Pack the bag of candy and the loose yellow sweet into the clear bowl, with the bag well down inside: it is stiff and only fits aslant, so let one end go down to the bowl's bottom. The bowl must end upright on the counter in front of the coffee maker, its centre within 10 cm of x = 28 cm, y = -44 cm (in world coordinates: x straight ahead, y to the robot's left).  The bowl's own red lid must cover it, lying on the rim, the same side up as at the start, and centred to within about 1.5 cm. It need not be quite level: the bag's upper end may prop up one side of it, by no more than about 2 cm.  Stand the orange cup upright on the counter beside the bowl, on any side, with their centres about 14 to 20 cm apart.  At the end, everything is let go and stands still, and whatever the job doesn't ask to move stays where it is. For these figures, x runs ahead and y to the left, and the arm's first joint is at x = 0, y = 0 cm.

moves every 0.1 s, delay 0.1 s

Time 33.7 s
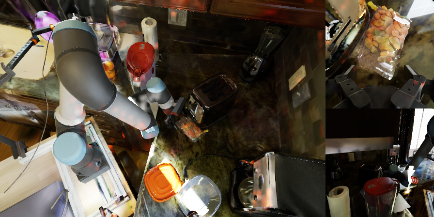C562 R524740358542588478455500411085

R497501481
R496500479
R496499481
R496499484
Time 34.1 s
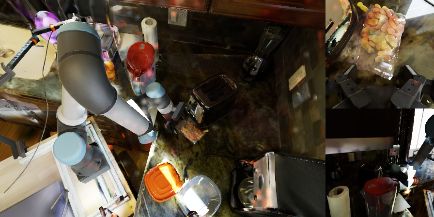C562 R523741352542588478455500411085

R498499491
R500499495
hold
hold
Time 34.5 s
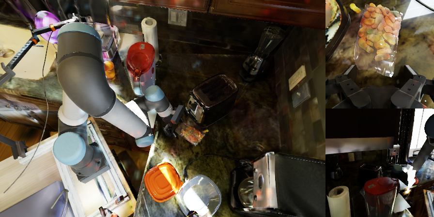C562 R523741349542588478455500411085

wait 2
R503498501501502500500
R505498503501504500500
R510497504500507500500
R514497504500509500500
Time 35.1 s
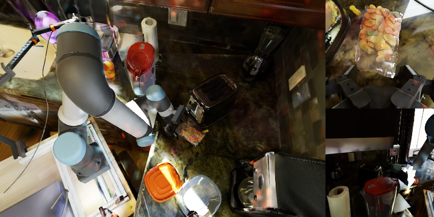C562 R524740349541588478452500412085

R514497501500507500500
R511499498500503500500
R505501497
R502502498
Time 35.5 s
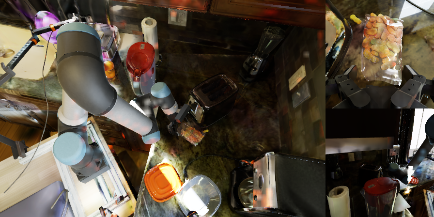C562 R528739349540588475446501416085

R500501500500500501469
R500500500500500501469
R500499500500500500470
R500500500500500500485
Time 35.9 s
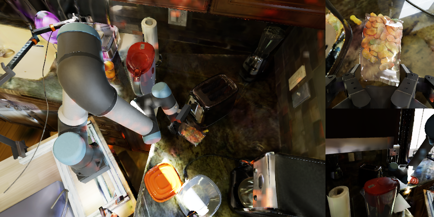C562 R528739349540588475446500416068

R499500500500500500487
R499500500500500500487
R499500500500500500487
hold
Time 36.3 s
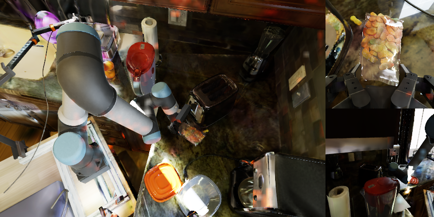C562 R528738349540588475446500416067

hold
R498495498
R497489495
R492475486
R489467479
R486456465502502502490
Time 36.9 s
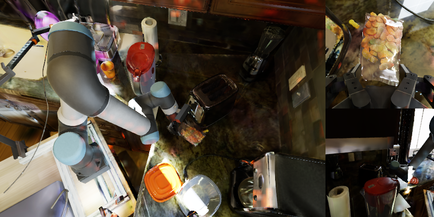C562 R527733346540588475446500416067

R487451456504503504490
R493451444507505509490
R499455440509506512490
R505460436512508514490
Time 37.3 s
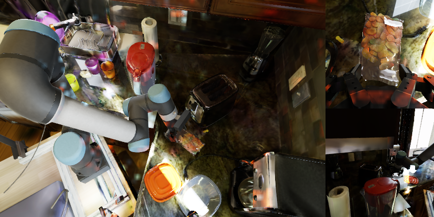C562 R523717330532592479443501418067

R508461435513509514490
R510463434513509515490
R510463434513509515490
R511470432514506514490
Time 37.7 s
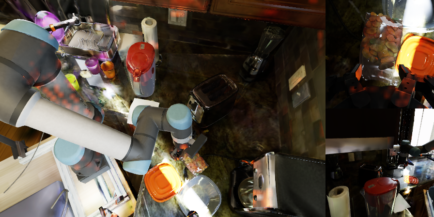C562 R525703306511599492434501425067

R512477430515503512490
R513488436514499509490
R511495444513497506490
R508500462509497503490
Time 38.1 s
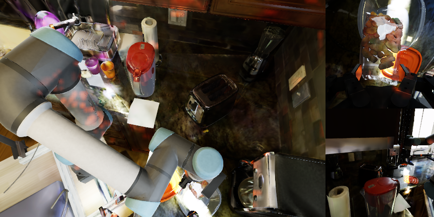C562 R529696282497599509431505428067

R506501473506498502490
R503501489
R502500494
hold
